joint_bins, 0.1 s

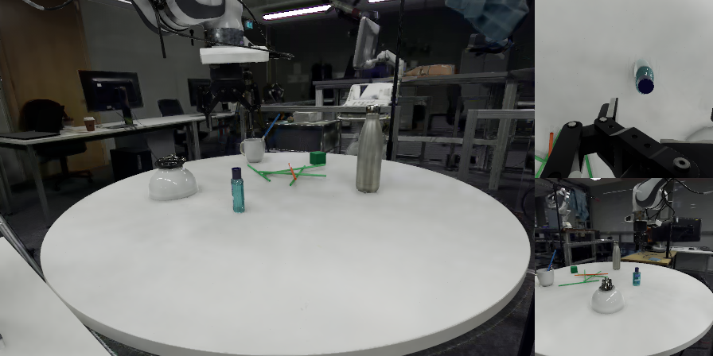R joints -13 9 7 -119 -2 128 -56, 566 -68 213, 0 -4 -100, -78 62 -2, 88. Camera 65 -584 300, 74 61 -28, 63 -78 -3

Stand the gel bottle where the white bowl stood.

128 128 128 128 128 129 128 255
